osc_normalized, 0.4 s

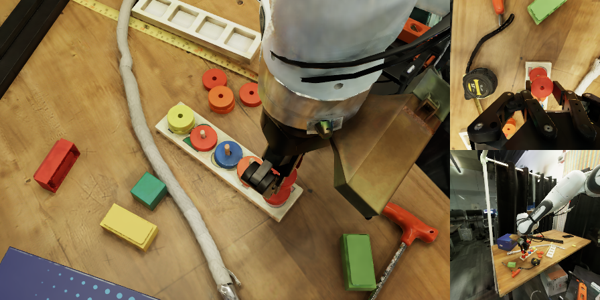R 561 112 77, 0 0 -100, 100 4 0, 35. Camera 763 201 546, -34 -30 -89, -66 75 0

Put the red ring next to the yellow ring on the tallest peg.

[0.003, 0.000, -0.006, 0.000, 0.000, 0.000, 0.39]
